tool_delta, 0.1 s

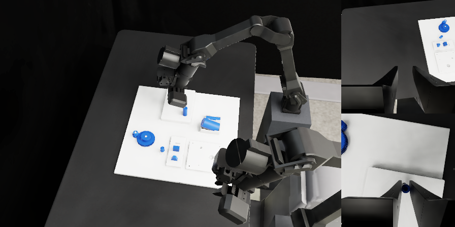R 0 1037 893, -37 93 0, 1 0 100, 9. L 112 802 413, -55 82 14, 27 1 96, 22. Camera 1096, 0 79 62, 100 0 0

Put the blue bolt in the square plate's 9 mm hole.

R499481474502500494495 L500500500500500500499
